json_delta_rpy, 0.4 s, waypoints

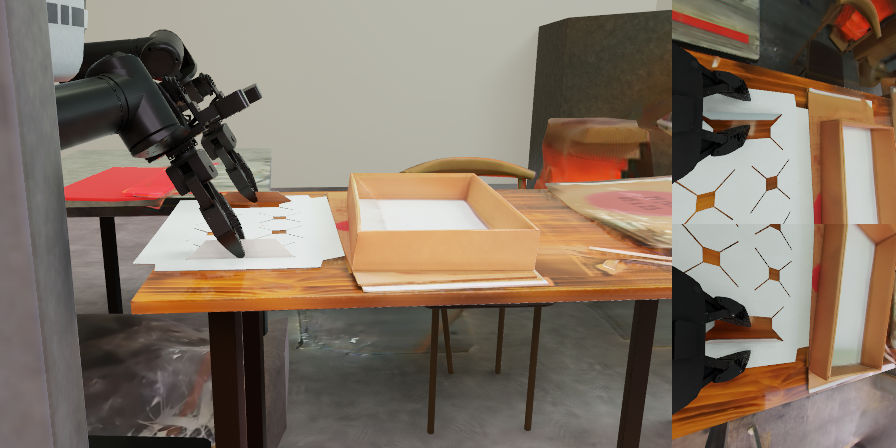R 291 88 15, 50 -2 -87, 11 -99 8, 46. L 242 488 18, 48 18 -86, 14 -98 -13, 47. Camera 480 -831 292, -4 97 -25, 100 5 0

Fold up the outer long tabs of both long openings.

{"right": {"position": {"x": 4.0, "y": -14.8, "z": 2.1}, "rotation": {"roll": -9.6, "pitch": -1.5, "yaw": 0.5}, "grip": 0.35}, "left": {"position": {"x": 1.6, "y": 5.8, "z": 3.1}, "rotation": {"roll": 10.3, "pitch": 1.1, "yaw": -0.6}, "grip": 0.35}}
